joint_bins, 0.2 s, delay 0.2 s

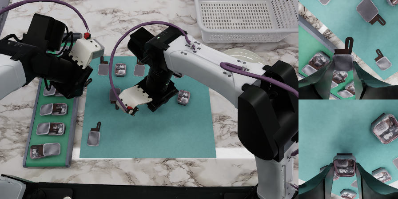R joints 42 122 98 -67 -13 -92, 297 -26 52, -18 15 -97, 71 71 -2, 38. L joints -15 87 61 -41 13 26, 302 209 98, 31 -30 -90, -68 -73 1, 34. Camera 7 3 704, 40 0 -92, 2 -100 1

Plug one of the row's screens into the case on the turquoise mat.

128 129 125 132 128 128 80 128 128 127 128 128 128 67
